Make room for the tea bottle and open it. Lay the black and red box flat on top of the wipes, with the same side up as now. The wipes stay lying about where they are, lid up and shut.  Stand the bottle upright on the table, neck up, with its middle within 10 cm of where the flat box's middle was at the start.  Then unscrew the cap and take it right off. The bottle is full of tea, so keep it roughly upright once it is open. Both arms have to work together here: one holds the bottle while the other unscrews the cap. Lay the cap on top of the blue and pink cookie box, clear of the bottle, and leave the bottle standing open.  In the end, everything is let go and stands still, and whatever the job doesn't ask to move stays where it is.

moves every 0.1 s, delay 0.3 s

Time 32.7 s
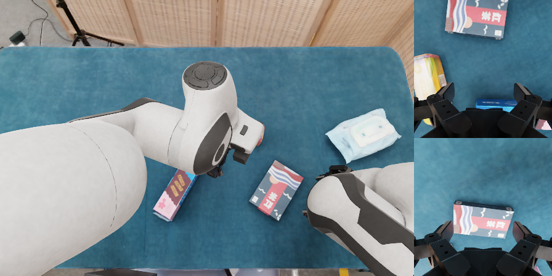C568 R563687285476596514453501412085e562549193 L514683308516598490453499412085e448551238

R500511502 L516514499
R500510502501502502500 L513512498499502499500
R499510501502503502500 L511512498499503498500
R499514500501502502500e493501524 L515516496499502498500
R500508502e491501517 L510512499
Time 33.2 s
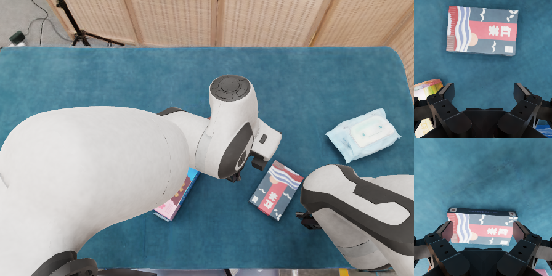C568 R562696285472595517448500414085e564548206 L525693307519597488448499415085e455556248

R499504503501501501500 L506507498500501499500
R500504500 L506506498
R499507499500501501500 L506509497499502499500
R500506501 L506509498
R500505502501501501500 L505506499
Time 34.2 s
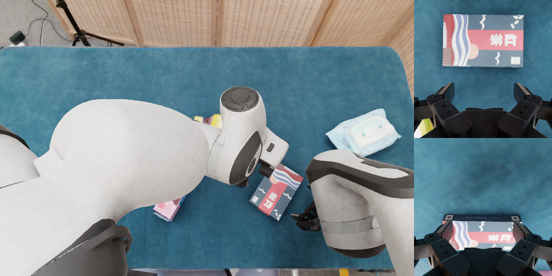C568 R561702284470593521444500417085e561549217 L532701305521597486444500417085e460561255

hold
hold
hold
R501513500 L502513498
R503525499 L504525498
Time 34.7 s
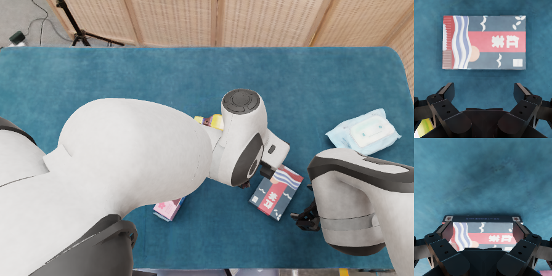C568 R561703285469593521443500418085e560550220 L533703305521597486443500418085e461562256

R502529500 L504528499
R500520503 L504521500
R496509505 L504509499
R495507503 L505506497
R493505504 L507505496
R493502505 L508502496
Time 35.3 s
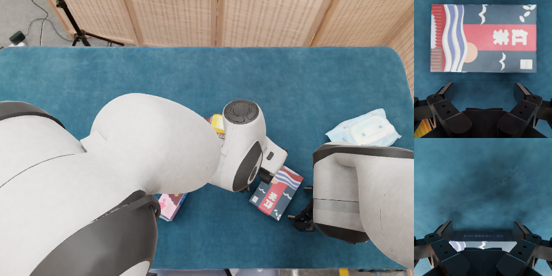C568 R562713285469593521443499418085e556554233 L534712304521597485443500418085e464567261

R493500505 L508500496
R493500505 L508500496
R493499505 L506499496
R493498505 L505499497
R494490505 L505490497
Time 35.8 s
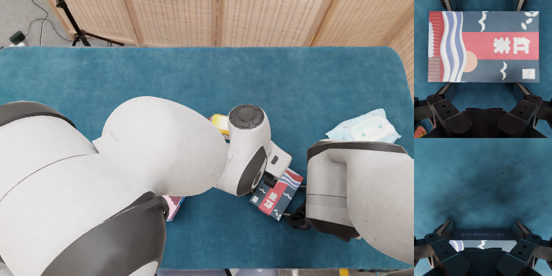C568 R559714286469593521443500417085e554555235 L537714302521597486443500418085e466568262

R494482505 L505482497
R493468504 L505468495
R493459502 L505461494
R493472502 L505474494
R493489502 L505492494
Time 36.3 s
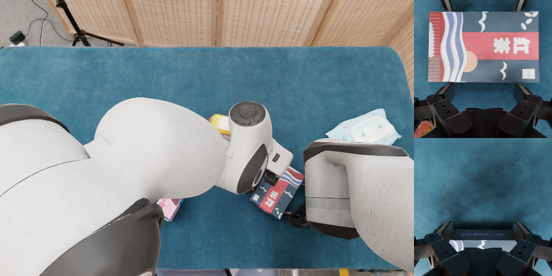C568 R560710287470593520443500418085e555553231 L537709303521597486443501418085e465566260

R494503502 L506505494
R494500505 L506502497
R494496505 L506498497
R494497504 L506498496
R494497504 L506498495
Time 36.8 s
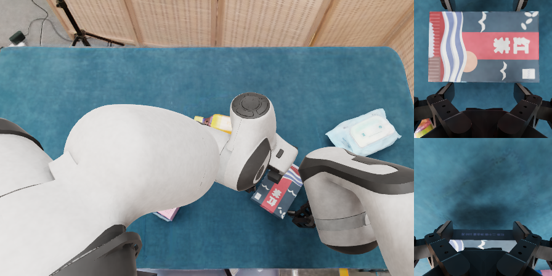C568 R559702286470593520443500418085e560549218 L537702302521597486443500418085e462561254

R494497504 L506498495
R500492507 L512493499
R506487511 L518488502
R514481516 L526482507
R517479517 L529482509
R520480519500498501500 L531484510499498500500
R520482520500497501500 L531487509499497500500
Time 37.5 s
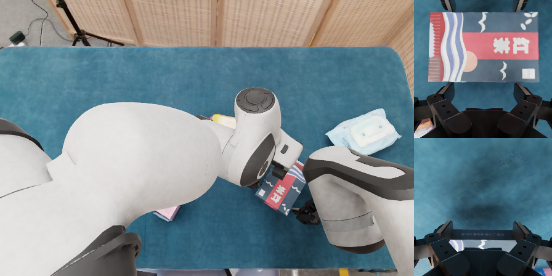C568 R563699289471593521443500418085e562549216 L540698304521597486443501418085e462561254

R520485520500495502500 L530489508499495500500
R521488521499493502500 L530489508499493500500
R522491522499491501500 L531492508499491500500
R522493522499491501500 L531494508499491500500
R521495521500491502500 L531497508500491500500
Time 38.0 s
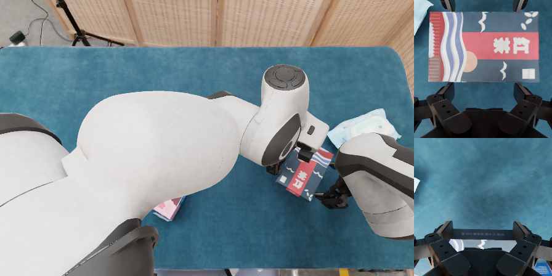C568 R576691297469593520448501414085e565549213 L552691311522597487448500415085e465564256

R522495522500490502500 L531497508500490500500
R522497522499489501500 L531498508500489499500
R520499522499488501500 L531499508500488499500
R520499522499488502500 L531499508500488499500
R521499522499488502500 L532499509500488500500
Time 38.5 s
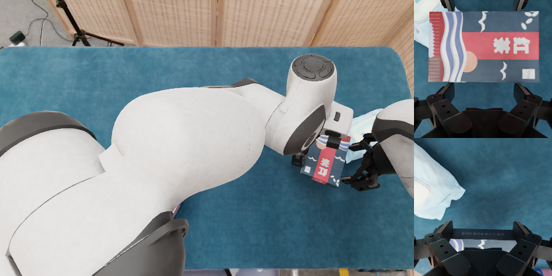C568 R591689308466593514464501407085e566551225 L565688317523597491464500407085e472569259

R521499522499489502500 L533498510500489499500
R519499522499489502500 L532499511500489500500
R520500520499490502500 L533499510500490499500
R520500521499490502500 L534498511501490499500
R520500521499491502500 L534498513501491499500
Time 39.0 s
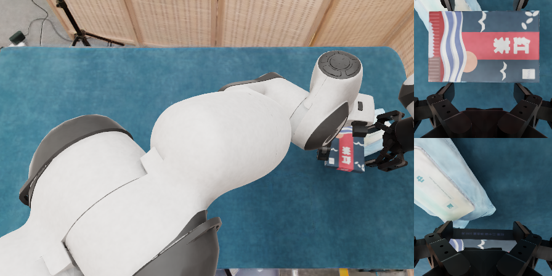C568 R605689319465593506485501401085e568558241 L578689323525597495484499401085e479576261

R519500520499492502500 L533498514501492500500
R509499512499496502500 L523498509500496499500
R506500509499497502500 L521499508501497499500
R506501509500497502500 L521499508
R510502511499497502500 L525498510501497499500
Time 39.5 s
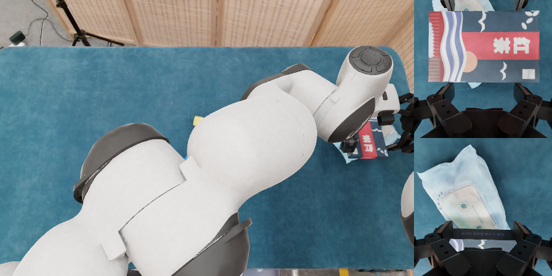C568 R619689329465593500500500400085e572567254 L591689329525597499500499400085e487586262

R503502506499498503500 L518499506
R496505504e507504502 L511502504
R494508502 L509505503
R496510501 L511507502
R496508501 L511506502
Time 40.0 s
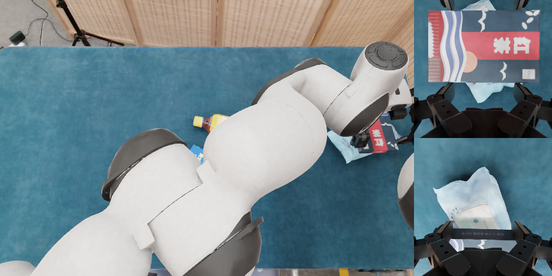C568 R625689334464593499504500400085e575572259 L598690332524597500503499400085e492594264

R494506502 L509503503
R495506502 L509502503
R495507502 L510503503
R494507501 L509503502
R493504500 L508500501
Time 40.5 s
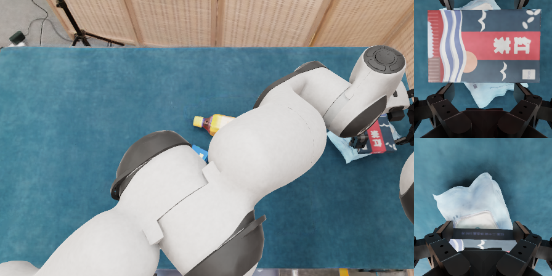C568 R627693334464593499504500400085e577574260 L599694333524597500503499400085e493597265

R493502500 L507497501
R492502499 L507497500
R492502499 L507497500
R492502499 L507497500
R492502499 L507497500
R492502499 L507497500
R492502499 L506497500
R497503499 L502498500
R501504500 L497499500
R507503500 L492498500
R512500501 L487497500
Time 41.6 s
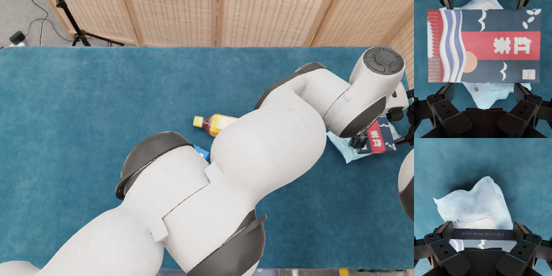C568 R627695335464593499504500400085e578576261 L600696334524597500503499400085e494599265

R509486501 L483488499
R504476499 L482479498
R497464499 L473469494
R495458499 L465466493
R484469499 L464473491
